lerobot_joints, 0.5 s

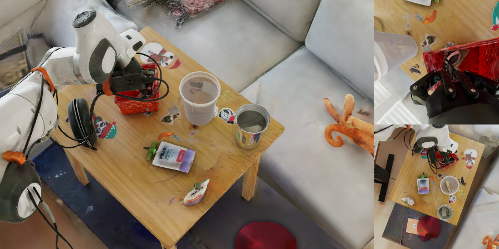R joints 28 26 -16 -88 -15 122 -7, 715 114 51, 23 -30 -93, -45 81 -37, 16. Camera 134 -441 1180, 42 29 -86, 57 -82 0
{"j1.pos": 28.4, "j2.pos": 26.4, "j3.pos": -16.3, "j4.pos": -88.3, "j5.pos": -15.5, "j6.pos": 121.8, "j7.pos": -7.0, "grip.pos": 18}

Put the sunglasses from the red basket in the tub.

{"j1.pos": 28.2, "j2.pos": 27.5, "j3.pos": -16.3, "j4.pos": -87.3, "j5.pos": -15.3, "j6.pos": 122.0, "j7.pos": -7.1, "grip.pos": 0}
